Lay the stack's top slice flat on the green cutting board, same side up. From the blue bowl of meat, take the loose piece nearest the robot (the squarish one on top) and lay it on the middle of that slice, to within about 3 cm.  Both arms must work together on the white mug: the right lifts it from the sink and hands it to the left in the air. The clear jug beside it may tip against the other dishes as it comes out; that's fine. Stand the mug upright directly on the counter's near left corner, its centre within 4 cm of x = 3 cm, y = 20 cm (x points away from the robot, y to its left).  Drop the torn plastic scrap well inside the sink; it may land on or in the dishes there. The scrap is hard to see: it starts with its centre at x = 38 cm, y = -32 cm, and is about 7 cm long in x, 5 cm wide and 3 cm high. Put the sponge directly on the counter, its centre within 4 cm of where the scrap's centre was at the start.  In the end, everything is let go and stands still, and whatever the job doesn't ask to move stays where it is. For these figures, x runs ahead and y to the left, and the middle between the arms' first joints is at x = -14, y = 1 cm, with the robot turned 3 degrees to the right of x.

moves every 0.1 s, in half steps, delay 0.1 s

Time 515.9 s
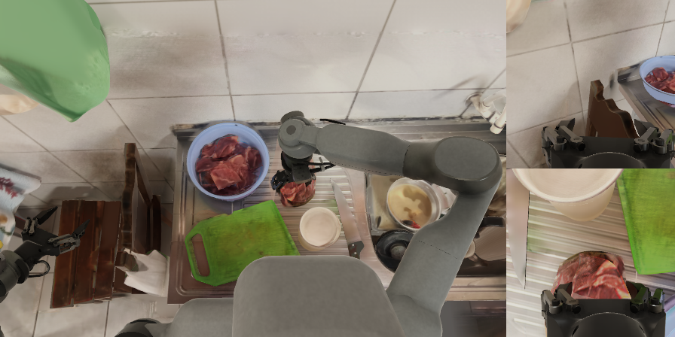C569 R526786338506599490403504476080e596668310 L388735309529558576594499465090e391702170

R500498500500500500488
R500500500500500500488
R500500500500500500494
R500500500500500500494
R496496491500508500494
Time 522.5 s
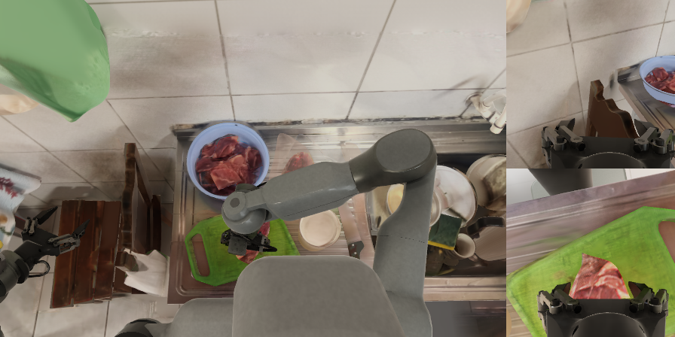C569 R491790295502599488401503516089e573677320 L388735309529558576594499465090e391702170

R498470500
R499468502
R499468502
R499468502
R498468500
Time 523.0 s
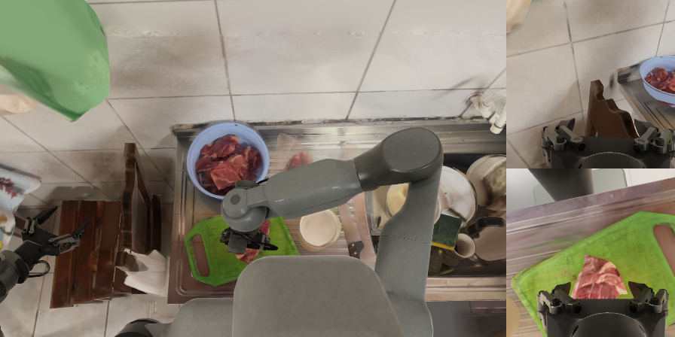C569 R491783295502599488401503516089e574673320 L388735309529558576594499465090e391702170

R499474502e497470497
R499474502e497468495
R501472504
R500476500
R498488500
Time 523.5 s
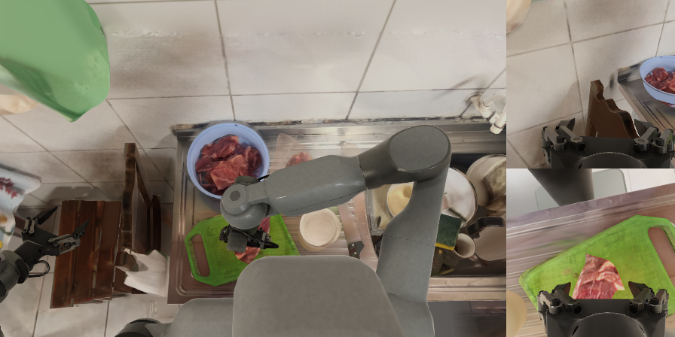C569 R491777295502599488401503516089e575668319 L388735309529558576594499465090e391702170

R500496500
hold
hold
R498498499498502500500e500500500
R488496494495508505500e510502498
R478494493491516512500e523506495
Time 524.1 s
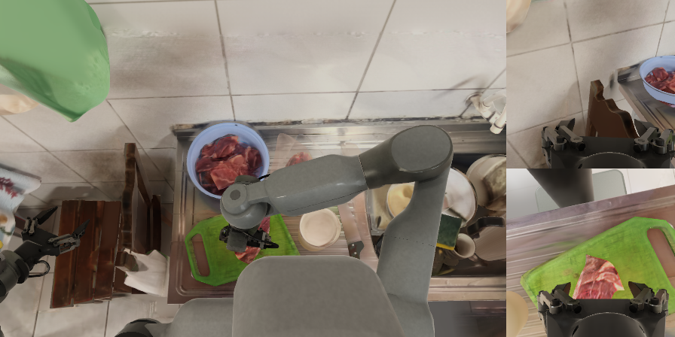C569 R491776294501599487401503517089e576668318 L388735309529558576594499465090e391702170

R468492493486524520500e537512491
R460488495483532524500e549518489
R453482503480540527500e558522484
R448474516479548532500e567524478
R447466539477556534500e575526470
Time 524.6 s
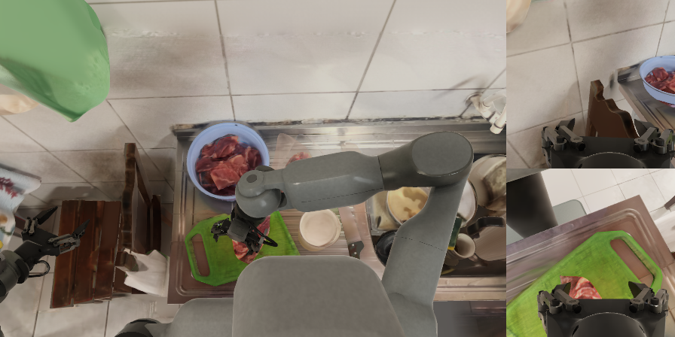C569 R480772293475594476411487543089e587671315 L388735309529558576594499465090e391702170

R453460562478562536500e580528465
R466458590480568536500e582530456
R486458614481574533500e585532449
R512462639482580529500e585532441
R542470654482584527500e584530435
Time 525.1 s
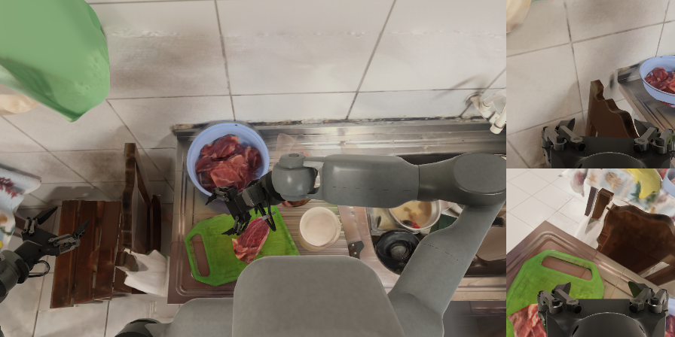C569 R469761314435575489459477588089e606678305 L388735309529558576594499465090e391702170

R577482665483588523500e582526428
R614498664484588518500e576524421
R647512655483588514500e571522418
R675530636481586508500e564520415
R698542610482584502500e558518415
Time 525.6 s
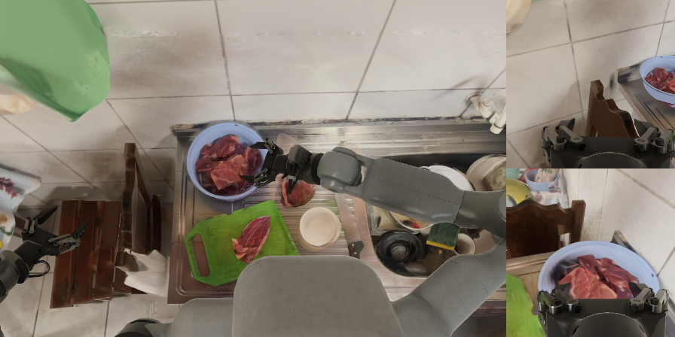C569 R494758354431563535537490592089e625684287 L388735309529558576594499465090e391702170

R710550583481580498500e550514414
R709554550481572496500e542510416
R703556525480566494500e537508420
R692556503482560494500e530504425
R671550485482552494500e523502433
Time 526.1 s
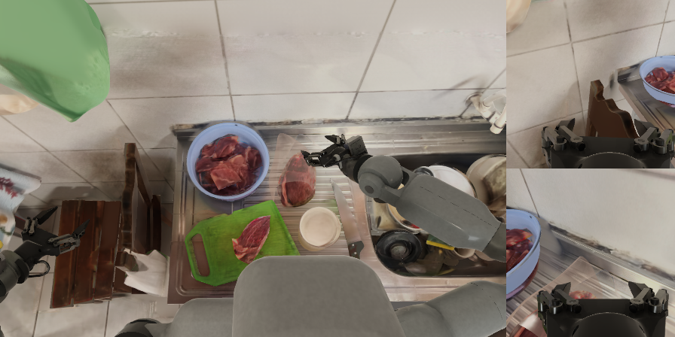C569 R546771370466573559587501550089e636686267 L388735309529558576594499465090e391702170

R646546472484544493500e517500443
R616534471486534495500e514500454
R584526472489524496500e508500465
R552516484493514497500e506500480
R521506493498506499500e502500491
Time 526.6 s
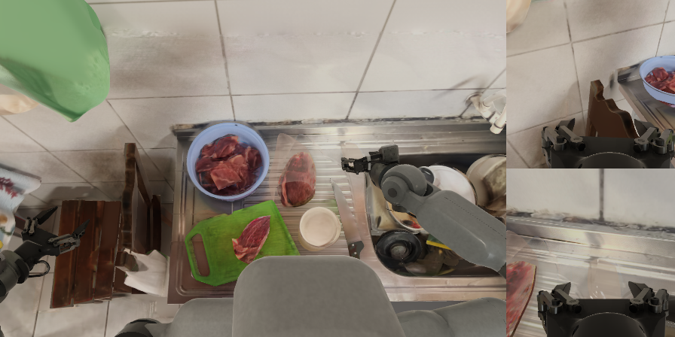C569 R576780364488581557598500520089e639687255 L388735309529558576594499465090e391702170

R505502497
hold
hold
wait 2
R499510506
R497520513
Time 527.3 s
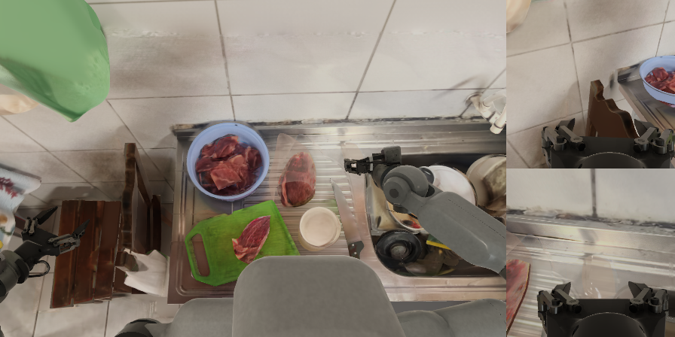C569 R577781364489581557598500518089e640687255 L388735309529558576594499465090e391702170

R497522513
R494524512500498500494
R495524515500496500494
R497526513498498499493
R497524515500500498492
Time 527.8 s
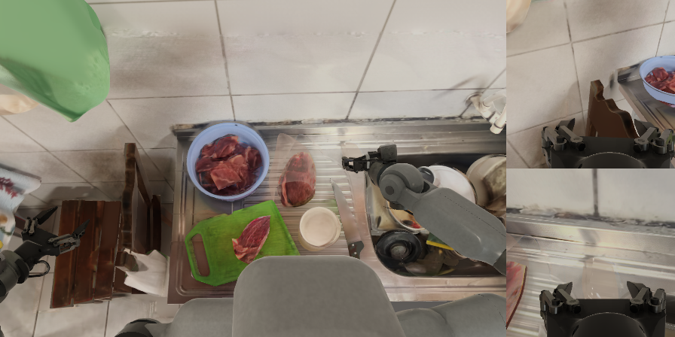C569 R576786367488581557598500519084e638688259 L388735309529558576594499465090e391702170

R495526514500498500493
R498522509
R499514506
R499510504
R499506502500500500494
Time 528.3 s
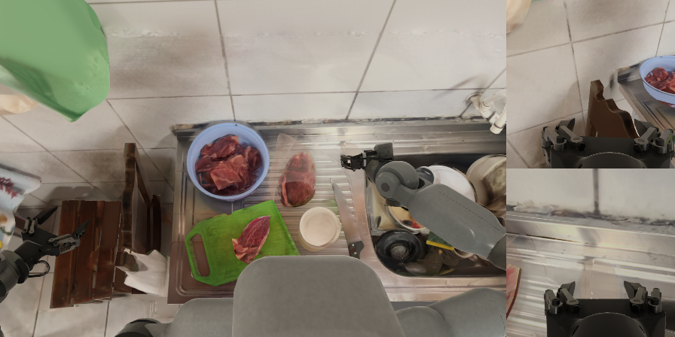C569 R576790370488581557598500520076e637689263 L388735309529558576594499465090e391702170

R500504500500500500494e498490509
R500502500500500498488e497490507
R500500502500498498488
R499498502500498500488
R502502500500500500488
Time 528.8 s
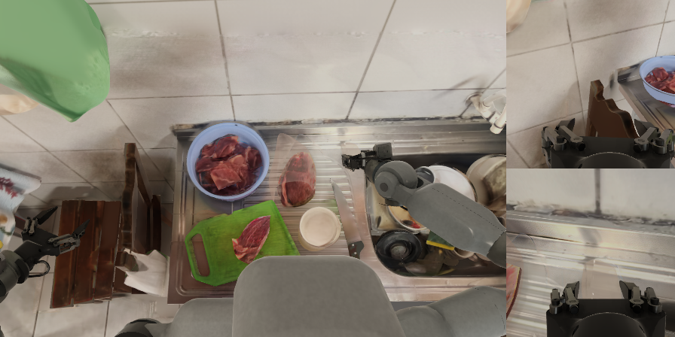C569 R575790370488581557598500520062e637688264 L388735309529558576594499465090e391702170

R502500500500500500488
R502500500500500500488
R502500500500500500488
R500500500500500500488
R500500500500500500488
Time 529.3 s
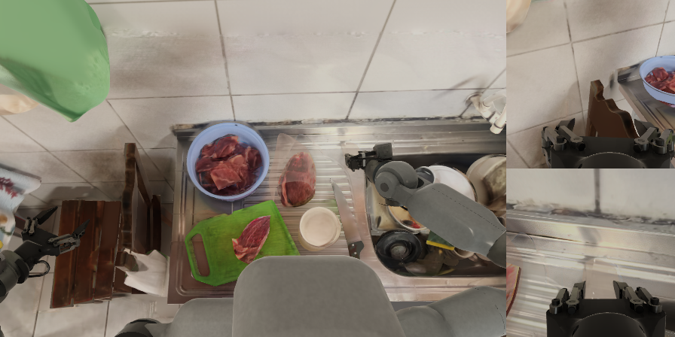C569 R575790370488581557598500520043e637688264 L388735309529558576594499465090e391702170

R500500500500500500488
R500500500500500500494
R500500500500500500494
R501488498500500500494
R503478495500500500504
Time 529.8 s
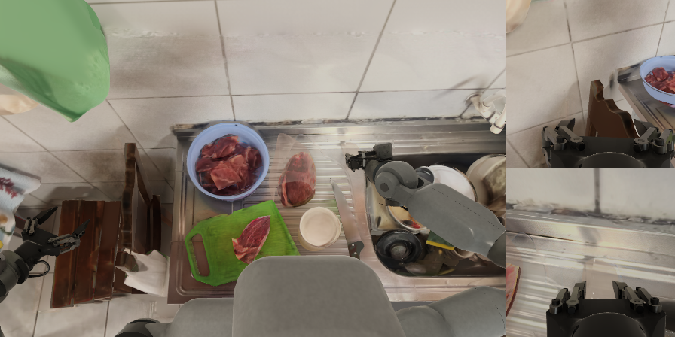C569 R576790370488581557598500520042e637688264 L388735309529558576594499465090e391702170

R503470497
R503468497
R505468497
R505468497
R505468497
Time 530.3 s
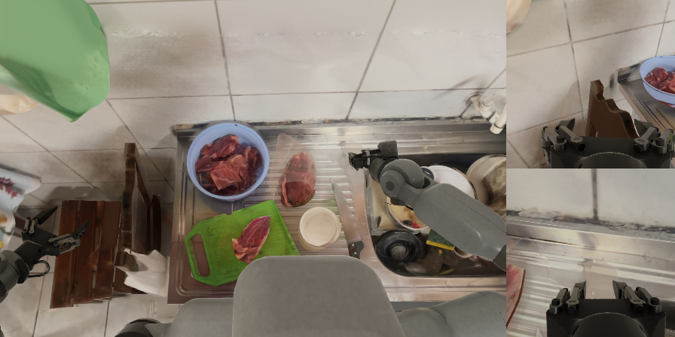C569 R577784369488581557598500520042e638686260 L388735309529558576594499465090e391702170

R501474498
R500486500
R500496500
hold
hold
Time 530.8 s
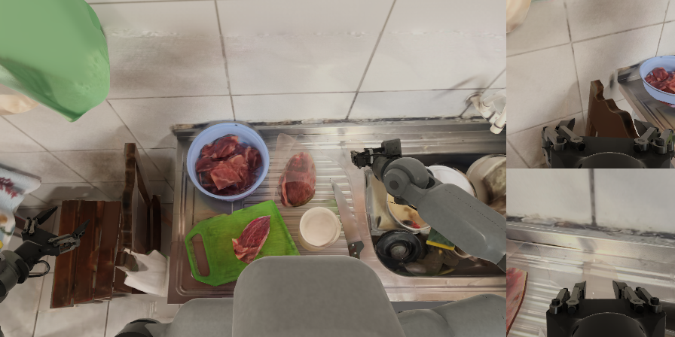C569 R577780368488581557598500520042e639686257 L388735309529558576594499465090e391702170

R518498498500506500500e504500489
R568498490506518501500e512500454
R628498476513532503500e517500406
R683500449515546501500e518498366
R715494425518554498500e509492346
R717490402518554496500e495488339
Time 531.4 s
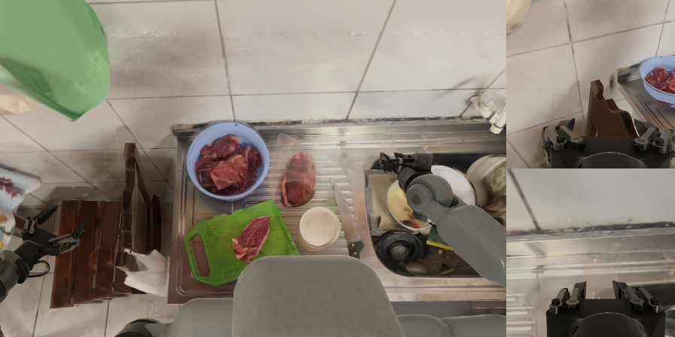C569 R605778364503574567600500495042e641686239 L388735309529558576594499465090e391702170

R695482393518550496500e484488350
R654476405516542496500e478488378
R596490428507526496500e482490422
R539498466501510498500e490494467
R506500490
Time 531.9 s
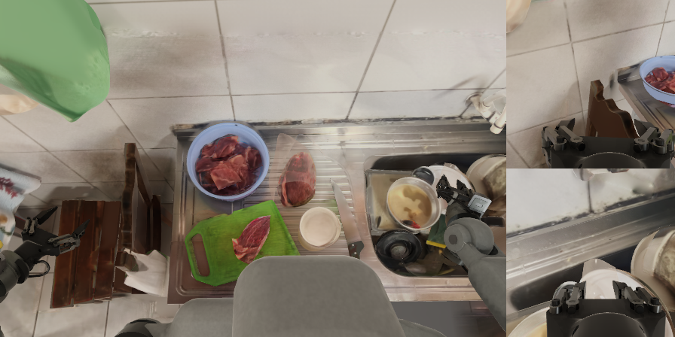C569 R642774344529565570593500462042e639683211 L388735309529558576594499465090e391702170

hold
hold
hold
R500502498500500500540
R500500500500500500540
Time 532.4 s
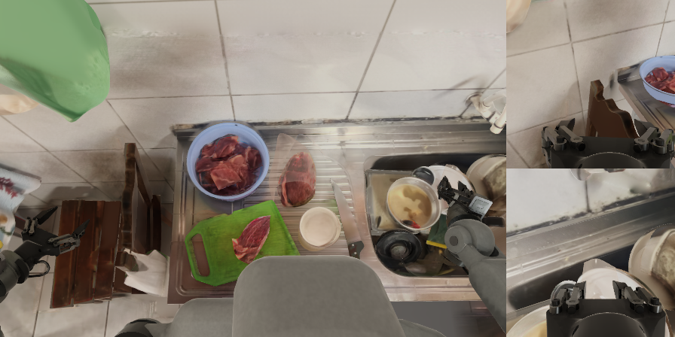C569 R642774343529565570593500462047e638683210 L388735309529558576594499465090e391702170

R500500500500500500537
R500500500500500500519
R500500500500500500508
hold
hold
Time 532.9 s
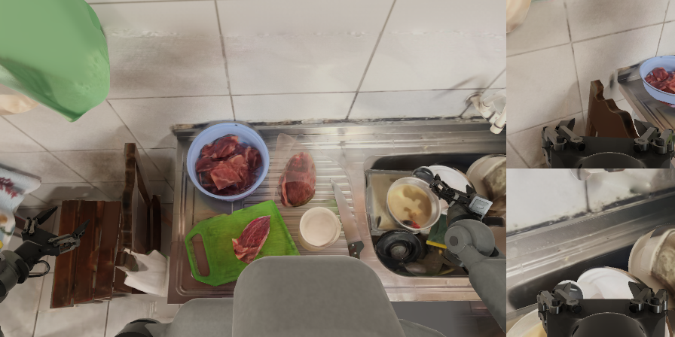C569 R642774343529565570592500462089e638683209 L388735309529558576594499465090e391702170

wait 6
R505504486e497500486
R513510452500500498500e485498454
R521522407499502496500e467496413
R519530370e446496383
R503534354e428498367
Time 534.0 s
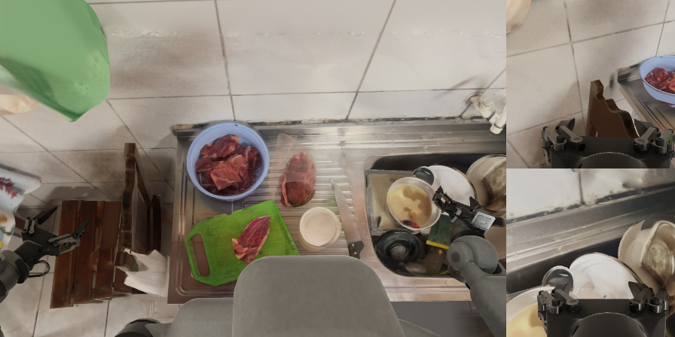C569 R644777331530564571593498463089e633682199 L388735309529558576594499465090e391702170

R485532356502504501500e414502368
R467526374e410504385
R461522402501504506500e420504412
R471510445503504505500e447504447
R491502478e476504477
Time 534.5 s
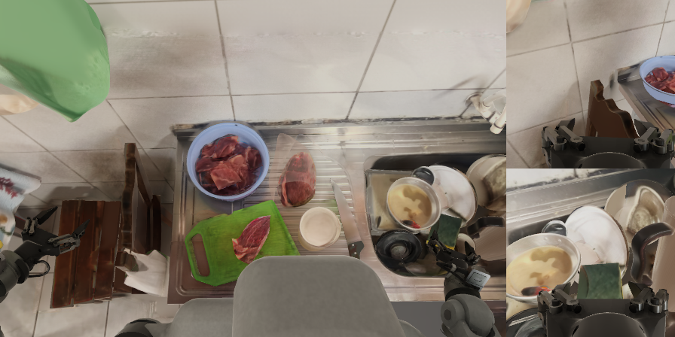C569 R638783302529564571593499463089e616682173 L388735309529558576594499465090e391702170

R497500495
hold
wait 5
R503512505
R506522509
R509528510498502500500
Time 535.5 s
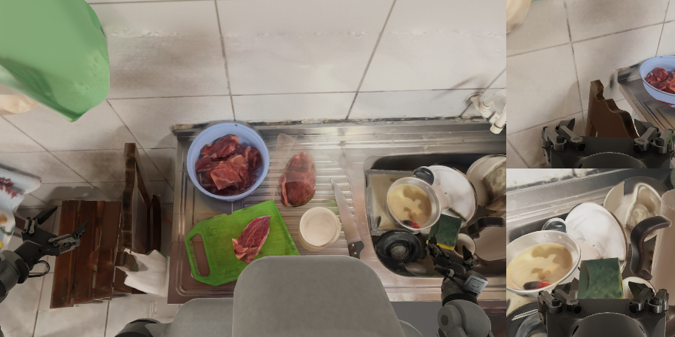C569 R637784301529563572592501462089e614684171 L388735309529558576594499465090e391702170

R508524508
R507524511
R509526510
R507528513
R505522511
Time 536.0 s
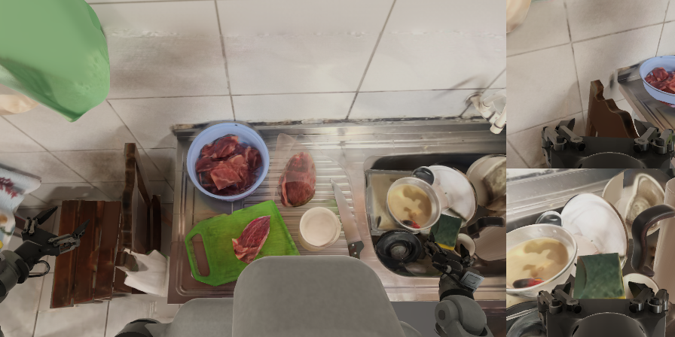C569 R639791303530564571592501461089e618688175 L388735309529558576594499465090e391702170

R505522513
R507524513
R508528515
R506518509
R503508505
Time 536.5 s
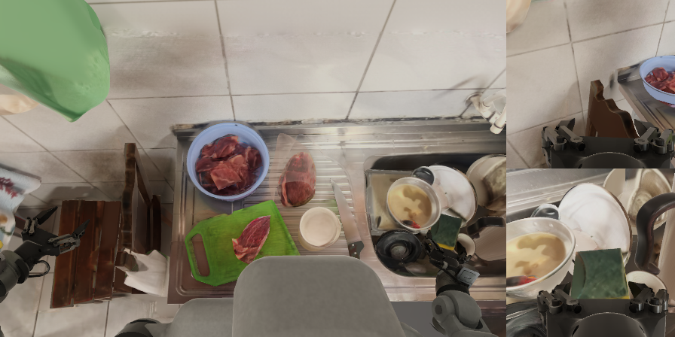C569 R640797306530564571592501461089e621692179 L388735309529558576594499465090e391702170

R503506503
R502506501500502498494
R502502501500502498494
R500500502500500500488
R500500502500500500488
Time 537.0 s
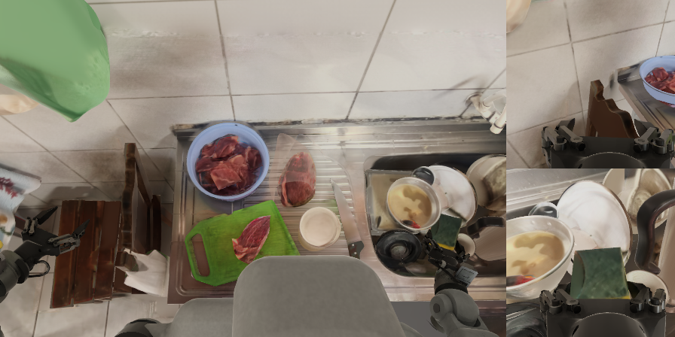C569 R641798307531564571592500460083e622693180 L388735309529558576594499465090e391702170

R502500500500500500488
R502502500500500500488
R502502500500500500488
R502502500500500500488
R500502498500500500494
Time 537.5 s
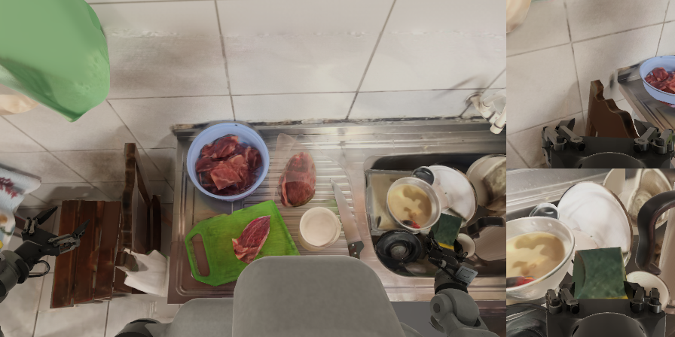C569 R641797307531563571592500460073e622693180 L388735309529558576594499465090e391702170

R500502498500500500494
R496494491500500500494
R494486481500500500504
R491480478
R494484485
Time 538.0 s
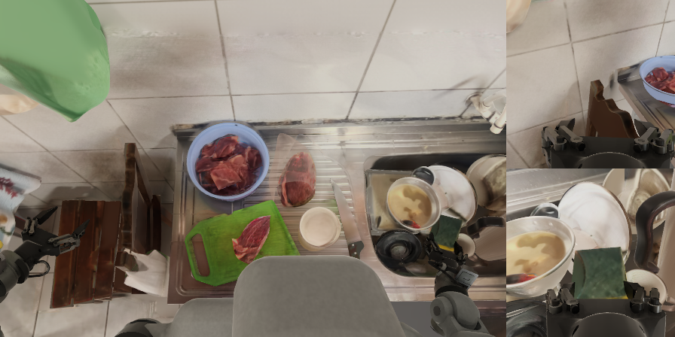C569 R640796305531564571592500460073e621691178 L388735309529558576594499465090e391702170

R493484487
R492480483
R491476479
R493476477
R491478479
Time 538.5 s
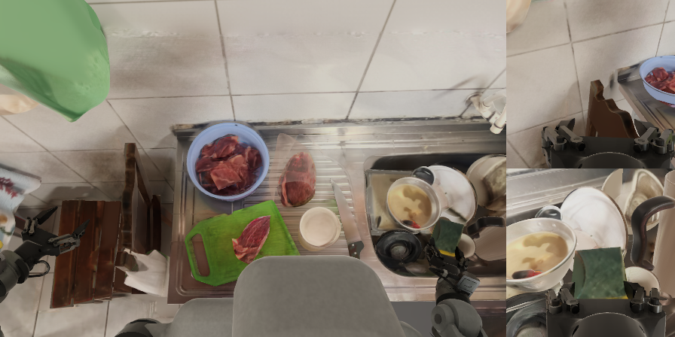C569 R638792301531564571592500460073e617687174 L388735309529558576594499465090e391702170

R491480479
R495474487
R499468494
R500466498
R497466497
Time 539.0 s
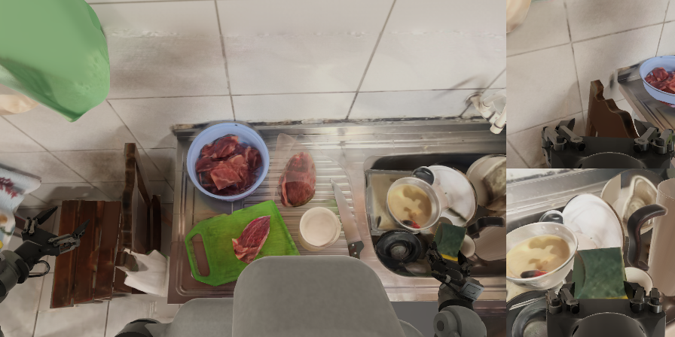C569 R636786297531564571592500460073e612682170 L388735309529558576594499465090e391702170

R499468496
R500474498
R500474498
R498470500
R500470500
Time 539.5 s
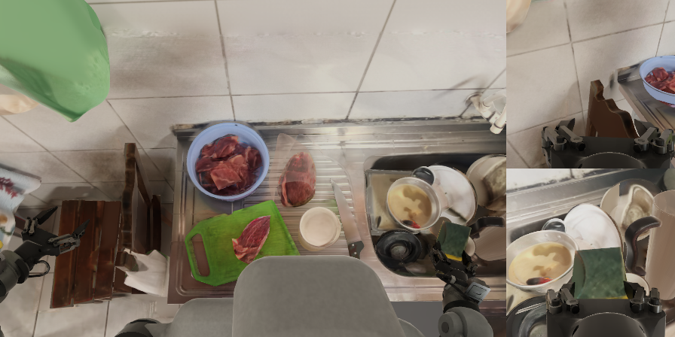C569 R636780296531564571592500460073e609678167 L388735309529558576594499465090e391702170

R500482502
R500492500
hold
hold
hold
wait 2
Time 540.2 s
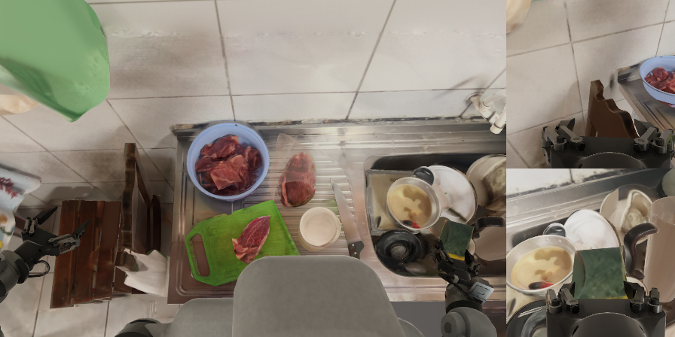C569 R636777296531563571592500460073e608677166 L388735309529558576594499465090e391702170

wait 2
R499500506e507500504
R500502518500496498500e523500517
R497502540498494499500e543502535
R496502561498492499500e562502555
R486502581499486496500e575504577
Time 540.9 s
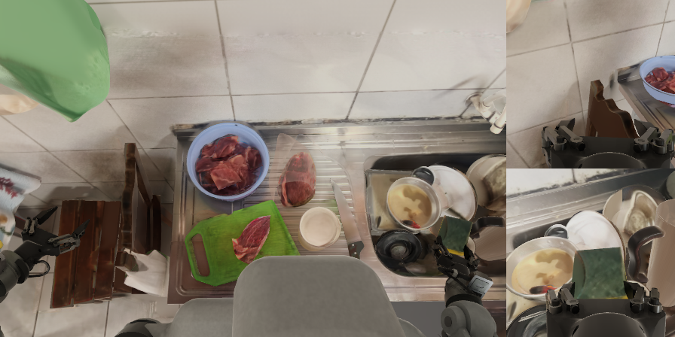C569 R636777301530564571592500462073e614677172 L388735309529558576594499465090e391702170

R476504598499484496500e584506595
R460504612499484496500e586510615
R445504624499482496500e585514634
R424506631498480499500e576516649
R408506632500480500500e563520658
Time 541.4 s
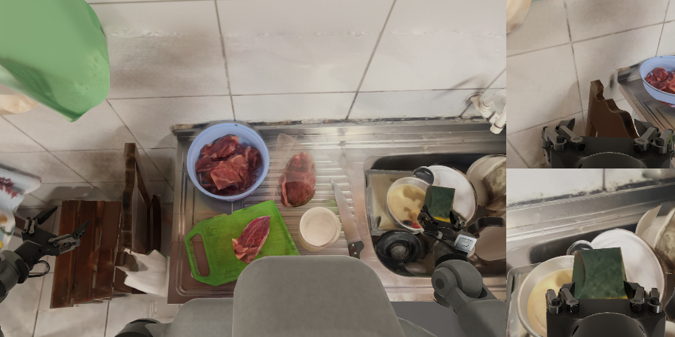C569 R629778326524565573596496472073e632679198 L388735309529558576594499465090e391702170

R389506631500480500500e546524664
R376508621499480502500e530526665
R364506612499480504500e515526661
R364508595499482502500e500528650
R364510577499482502500e489530636
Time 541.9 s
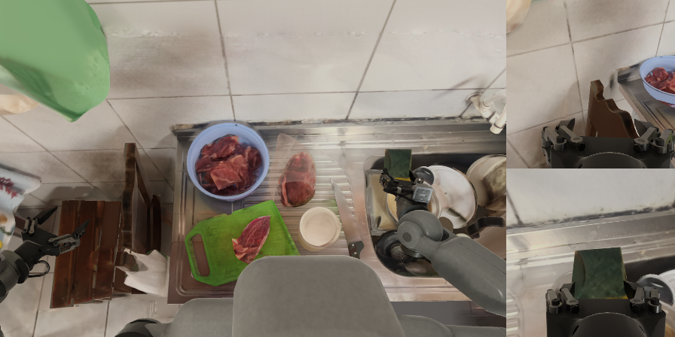C569 R602780355512566574599498486073e642685235 L388735309529558576594499465090e391702170

R374508560499484504500e482524617
R394502547499488504500e479518597
R419500533499492502500e482516572
R450498522e486510544
R478500509e494506520
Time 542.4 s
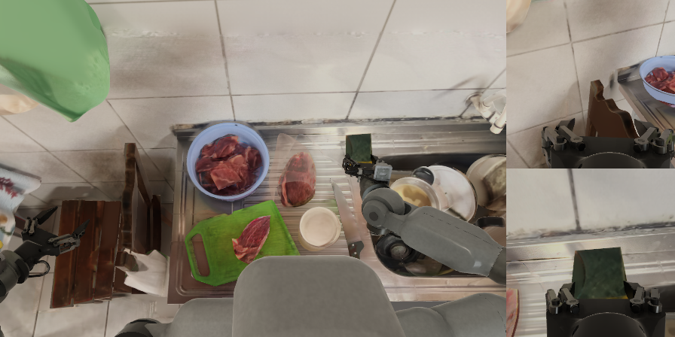C569 R577781367503568574600500495073e638690259 L388735309529558576594499465090e391702170

R495500503
R502500501
hold
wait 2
R500512502
R500524502
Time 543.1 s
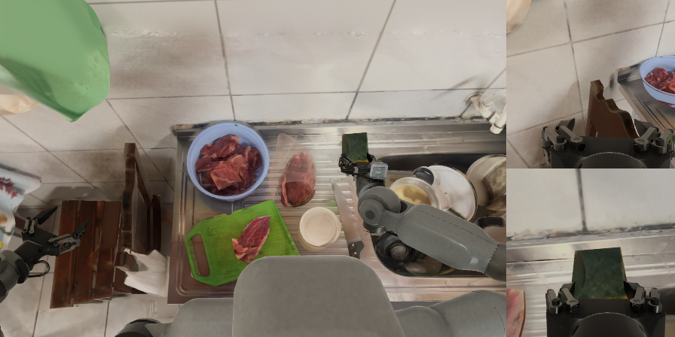C569 R575781367503567574600500496073e638690262 L388735309529558576594499465090e391702170

R500526498
R500528498
R498530500
R498524499
R498514499
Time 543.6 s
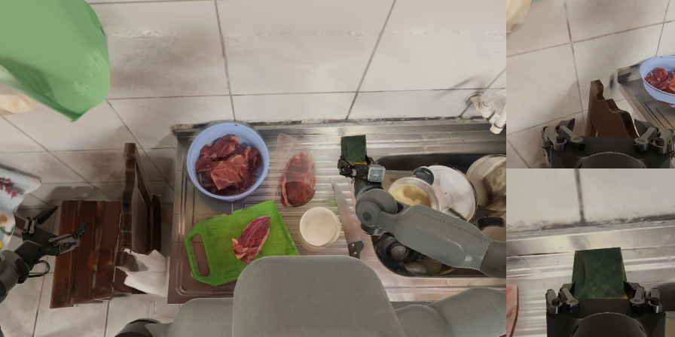C569 R576788368503567574600500495073e637692264 L388735309529558576594499465090e391702170

R498508500
R500506500500500500517
R498504499500500500517
R498502500500498500512
hold
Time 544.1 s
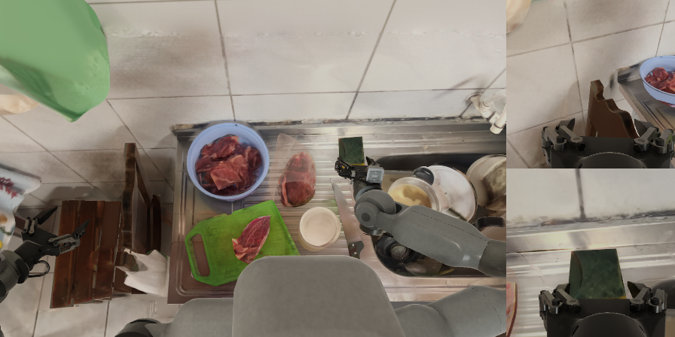C569 R575789368503568574600500496087e636693265 L388735309529558576594499465090e391702170

hold
hold
hold
R501488496
R502476491
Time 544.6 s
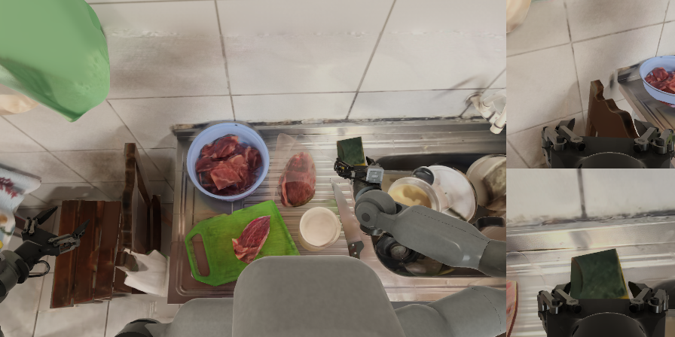C569 R575789367503568574600500496089e636692264 L388735309529558576594499465090e391702170

R501474494
R499472494500502502494
R498470492500502500494
R498468492502500500488
R498468492502500501488
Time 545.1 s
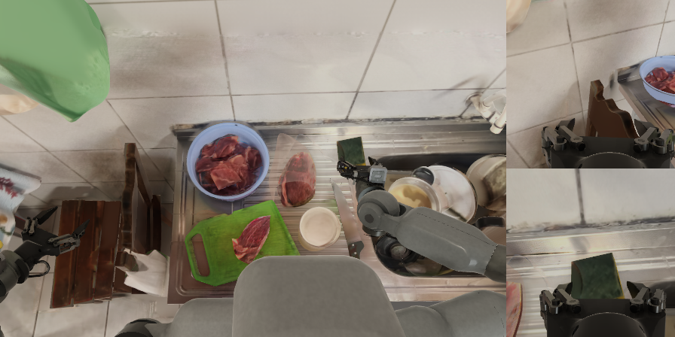C569 R576783365504568573600500496083e638691261 L388735309529558576594499465090e391702170

R499480496500500502488
R499478496500500500488
R499474494500500500488
R497478497500500502488
R498490500500500502488
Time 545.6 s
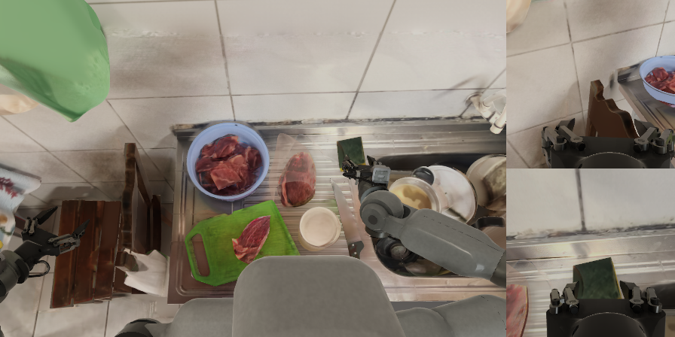C569 R576778364503568573600500496062e639689258 L388735309529558576594499465090e391702170

R498496500500500500488
R498498500500500500490
R496498501500498500494
R496498501
hold
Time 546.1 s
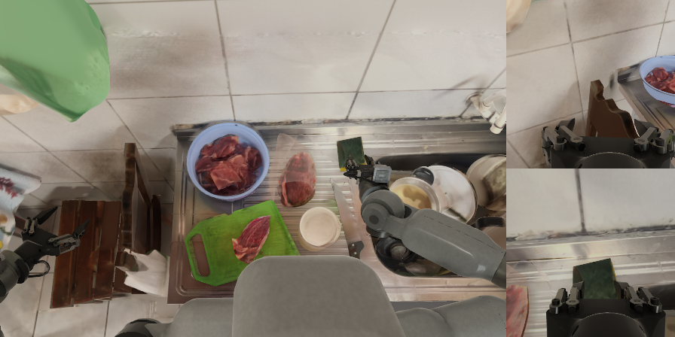C569 R576777363503568573600500496047e639689257 L388735309529558576594499465090e391702170

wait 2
L503500503e497500503
L511498514501504498500e486500511
L530498530501508496500e473500525
L541498544501512496500e460500540
L553496553501516496500e451498553
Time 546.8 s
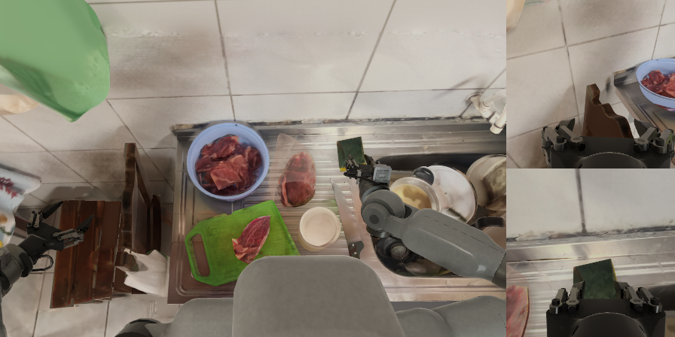C569 R576777364503568573600500496047e639689257 L391734314533557575592498461090e387701174

L566496563503518493500e443494565
L579498568500520492500e440492578
L590500569499524494500e437488591
L600498569497526495500e438480603
L610502565495526495500e442474614
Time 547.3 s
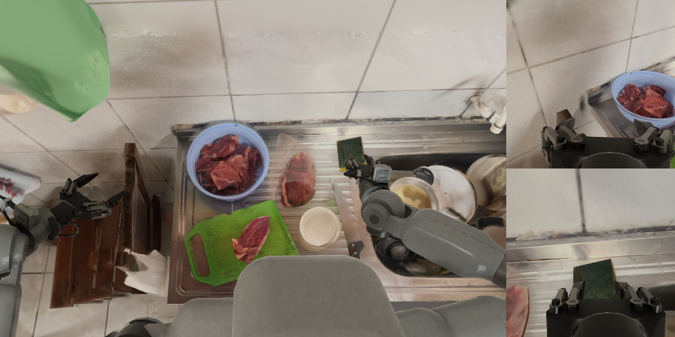C569 R576777364503568573600500496047e639689257 L412733331550555567583493445090e373699194

L616506557494526499500e449466623
L620512548492526502500e458458629
L623518541489526505500e468450637
L618524532487526507500e482444642
L614530523488526511500e496436643
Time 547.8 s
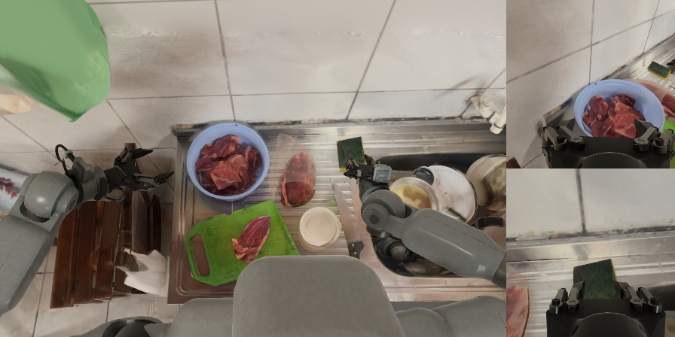C569 R576777364503568573600500496047e639689257 L443736344563560550568488428090e362688227

L606538514487524515500e510430639
L592542507487520522500e525420634
L581546504489518523500e538420627
L569550498489518525500e550420618
L552550496490514529500e562420607
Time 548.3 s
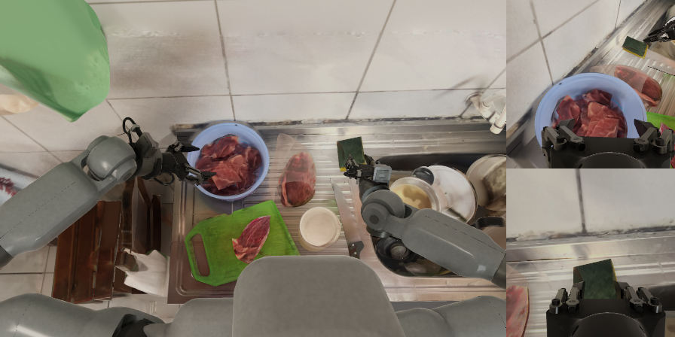C569 R576777364503568573600500496047e639689257 L469746347560574530554489417090e367669262

L536550498493512530500e569422595
L524548497495510530500e574424581
L512544499497508530500e577430568
L502538501501508529500e577436558
L495534505502506528500e574444546
